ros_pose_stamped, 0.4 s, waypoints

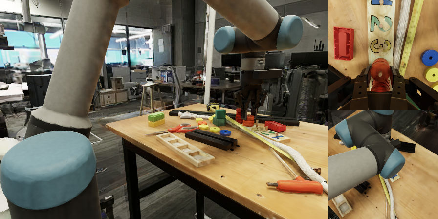R 631 26 57, 0 0 -100, -93 36 0, 33. Camera -40 -308 244, 62 75 -23, 77 -64 -3
pose: {position: {x: 0.6312, y: 0.0256, z: 0.0571}, orientation: {x: 0.568, y: -0.823, z: 0.002, w: 0.000}}
gripper: {position: 0.0333}

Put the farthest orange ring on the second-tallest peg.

pose: {position: {x: 0.6309, y: 0.0256, z: 0.0548}, orientation: {x: 0.568, y: -0.823, z: 0.002, w: 0.000}}
gripper: {position: 0.0453}
